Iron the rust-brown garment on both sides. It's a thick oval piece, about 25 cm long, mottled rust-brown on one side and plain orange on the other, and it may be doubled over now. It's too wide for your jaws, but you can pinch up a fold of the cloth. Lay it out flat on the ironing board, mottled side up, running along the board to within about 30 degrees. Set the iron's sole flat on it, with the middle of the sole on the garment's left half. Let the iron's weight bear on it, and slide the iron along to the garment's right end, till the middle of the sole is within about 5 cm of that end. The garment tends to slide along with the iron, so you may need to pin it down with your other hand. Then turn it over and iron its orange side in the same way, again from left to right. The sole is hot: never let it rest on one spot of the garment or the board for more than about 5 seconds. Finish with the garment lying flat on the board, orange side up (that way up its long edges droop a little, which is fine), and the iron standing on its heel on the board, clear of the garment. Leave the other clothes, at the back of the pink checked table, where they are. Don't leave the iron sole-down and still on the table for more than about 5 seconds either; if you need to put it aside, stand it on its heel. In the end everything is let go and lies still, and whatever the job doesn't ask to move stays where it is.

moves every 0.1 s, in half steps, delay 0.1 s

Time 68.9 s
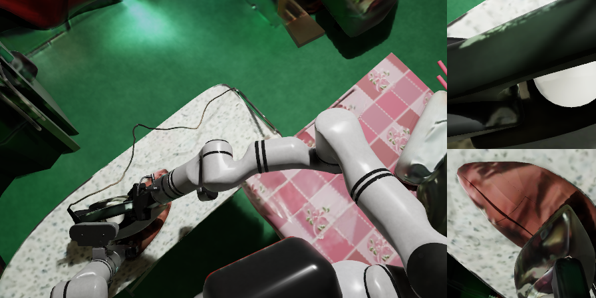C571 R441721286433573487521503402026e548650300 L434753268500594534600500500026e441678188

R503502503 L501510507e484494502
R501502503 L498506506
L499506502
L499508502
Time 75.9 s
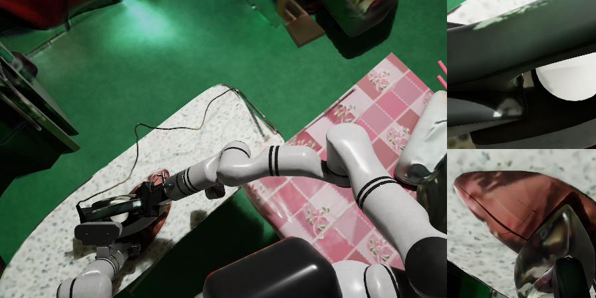C571 R443729289425564484522502402026e555660295 L434759269500594534600500500025e439677188

R501520492494502504490
R506528492497498503490 Le488496502
R509522493 Le488494502
R515516495
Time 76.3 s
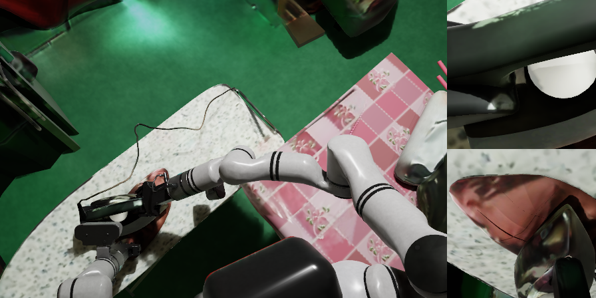C571 R442731289422561484521502402026e556664292 L434759269500594534600500500025e439677188

R522514505499500497490
R528514512
R532516518e519492512
R526516511e512490514
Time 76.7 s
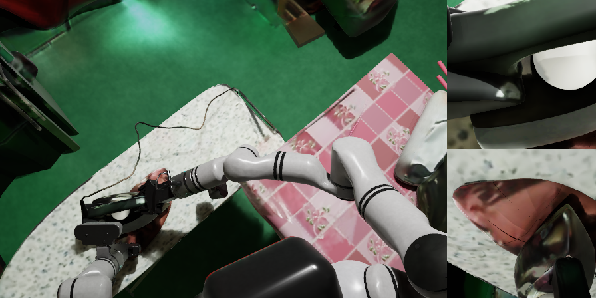C571 R444731291421559485520501402026e558665292 L434759269500594534600500500025e438677188

R527516513499500493490
R530516517
R532516522500500496490
R526516515
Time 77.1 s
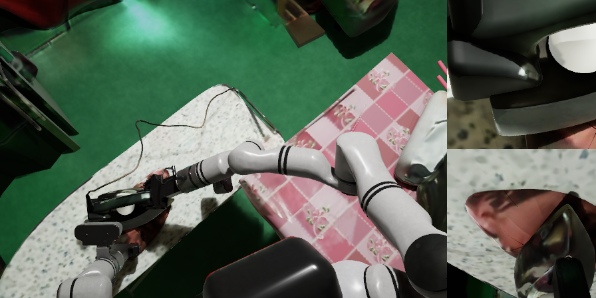C571 R447731294421560485519500402026e560663294 L434759269500594534600500500025e438677188

R527516513
R531516515500500496490
R533516520
R528516512
